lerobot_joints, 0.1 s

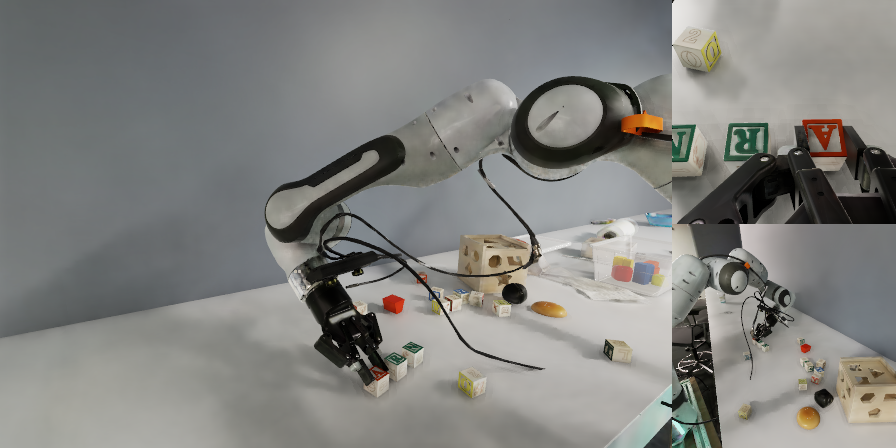R joints 9 46 12 -78 7 75 21, 457 216 29, -79 -1 -62, -1 100 0, 30. Camera 142 590 372, 73 -66 -19, -67 -74 1
{"j1.pos": 8.7, "j2.pos": 46.2, "j3.pos": 12.3, "j4.pos": -78.3, "j5.pos": 7.1, "j6.pos": 74.7, "j7.pos": 20.9, "grip.pos": 35}

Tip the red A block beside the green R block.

{"j1.pos": 8.7, "j2.pos": 46.2, "j3.pos": 12.3, "j4.pos": -78.3, "j5.pos": 7.1, "j6.pos": 74.7, "j7.pos": 20.9, "grip.pos": 51}
